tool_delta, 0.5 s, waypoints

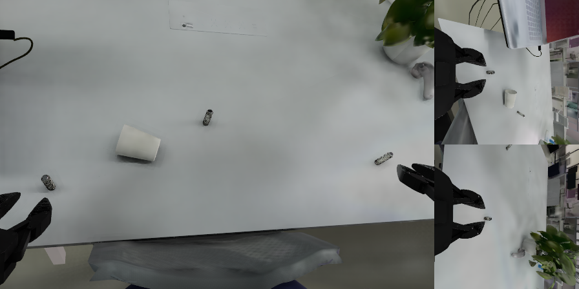R 580 598 290, -11 65 75, 99 0 15, 38. L -193 615 169, 11 66 74, 99 0 -14, 39. Camera 701, 19 88 44, 98 -22 0

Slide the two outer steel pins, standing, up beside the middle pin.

R481513517497498503499 L493499505500499501499
